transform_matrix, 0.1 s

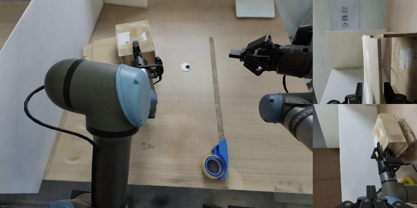R 481 -165 380, 38 88 -27, -10 -25 -96, 0. L 690 182 183, 96 26 -10, -10 -3 -99, 34. Camera 105 7 788, 44 9 -89, 9 -99 -5
right matrix: 0.920 -0.104 0.378 0.481 -0.392 -0.252 0.885 -0.165 0.003 -0.962 -0.272 0.380; gripper: 0.000
left matrix: 0.265 -0.099 0.959 0.690 -0.964 -0.026 0.264 0.182 -0.001 -0.995 -0.102 0.183; gripper: 0.034

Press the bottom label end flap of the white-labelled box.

left matrix: 0.264 -0.090 0.960 0.704 -0.965 -0.021 0.263 0.186 -0.003 -0.996 -0.092 0.181; gripper: 0.033
